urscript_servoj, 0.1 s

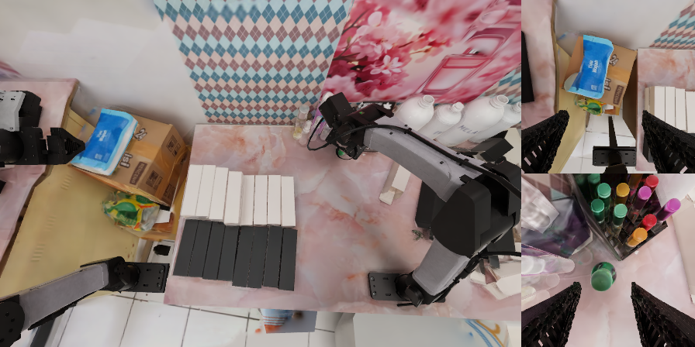R joints 29 119 96 -56 28 65, 419 -255 90, 37 -33 -87, -63 -78 2, 63. L joints 13 76 99 -84 6 10, 274 445 314, 49 0 -87, 1 -100 0, 94. Camera 67 -3 705, 36 3 -93, 3 -100 -2
servoj([0.5112, 2.0726, 1.6674, -0.9720, 0.4844, 1.1270]) # right
rq_move(84) # right
servoj([0.2188, 1.3308, 1.7349, -1.4668, 0.1087, 0.1738]) # left
rq_move(0) # left

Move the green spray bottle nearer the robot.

servoj([0.4873, 2.0909, 1.5988, -0.8536, 0.4719, 1.0902]) # right
rq_move(87) # right
